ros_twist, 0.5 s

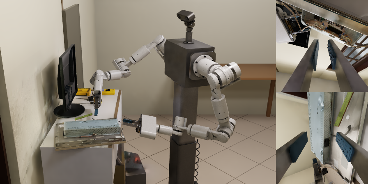R 579 -22 83, 27 84 -46, -4 -47 -88, 56. L 439 117 52, 93 -27 25, 34 89 -30, 17. Base. Camera 903 1736 849, -30 -89 -34, -95 32 0

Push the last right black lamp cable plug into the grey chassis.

right_twist: {linear: {x: -0.015, y: -0.047, z: 0.022}, angular: {x: 0.03, y: 0.00, z: 0.00}}
right_gripper: {position: 0.056}
left_twist: {linear: {x: 0.000, y: 0.000, z: 0.000}, angular: {x: 0.00, y: 0.00, z: 0.00}}
left_gripper: {position: 0.018}
cmd_vel: {linear: {x: 0.000, y: 0.000}, angular: {z: 0.000}}
